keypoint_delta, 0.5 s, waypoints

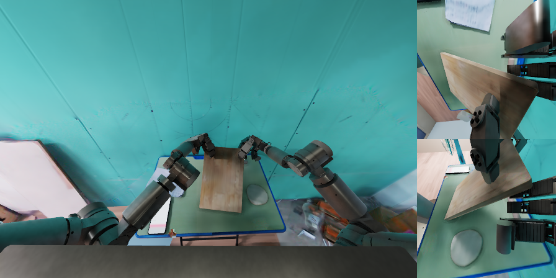R 165 530 474, -67 71 -22, -34 -56 -76, 32, tips -61 -70 134, -67 -112 134, -41 -124 129, -5 -90 64. L 10 536 491, 59 71 -37, -16 56 81, 33, tips -59 88 124, -61 127 121, -37 150 126, -11 105 33. Base. Camera 704, 0 66 75, 100 0 0

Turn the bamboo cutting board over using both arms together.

R459562523599546476570530444t500508506i494488507m495489507r500500500 L541562515398546504422526457t500491508i493516506m493516503r500500499 B500500500
